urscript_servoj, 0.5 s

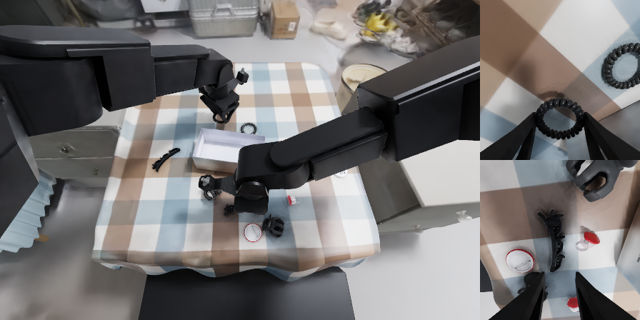R joints -69 14 116 -109 -65 -19 69, 381 0 59, 1 0 -100, 100 -7 1, 33. L joints 69 -13 -100 50 82 -4 -66, 658 86 44, -1 0 -100, -71 -70 1, 51. Torso joints 219. Base. Camera 216 24 545, 49 0 -87, 1 -100 0
servoj([-1.2017, 0.2426, 2.0251, -1.9014, -1.1380, -0.3284, 1.2027]) # right
rq_move(171) # right
servoj([1.2096, -0.2218, -1.7471, 0.8775, 1.4250, -0.0745, -1.1584]) # left
rq_move(125) # left
set_torso([0.219])
set_base([0.000, 0.000, 0.0000])

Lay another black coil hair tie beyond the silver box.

servoj([-1.1875, 0.2325, 2.0252, -1.8906, -1.1346, -0.3260, 1.2016]) # right
servoj([1.2096, -0.2204, -1.7471, 0.8773, 1.4221, -0.0754, -1.1584]) # left
rq_move(176) # left
set_base([0.000, 0.000, 0.0004])
